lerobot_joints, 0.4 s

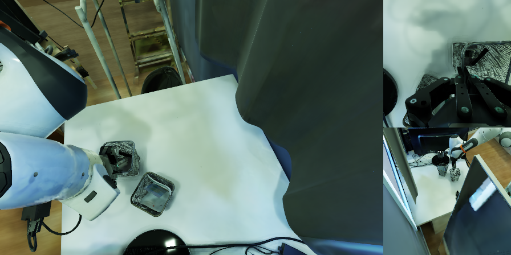R joints 17 34 -1 -106 15 134 -44, 582 199 126, -14 15 -98, -74 64 20, 6. Camera 801 272 628, -32 31 -89, 69 73 1
{"j1.pos": 16.6, "j2.pos": 34.3, "j3.pos": -0.9, "j4.pos": -106.1, "j5.pos": 15.1, "j6.pos": 134.3, "j7.pos": -43.6, "grip.pos": 6}

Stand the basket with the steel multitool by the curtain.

{"j1.pos": 17.0, "j2.pos": 32.2, "j3.pos": -1.5, "j4.pos": -107.2, "j5.pos": 14.0, "j6.pos": 131.9, "j7.pos": -43.0, "grip.pos": 0}
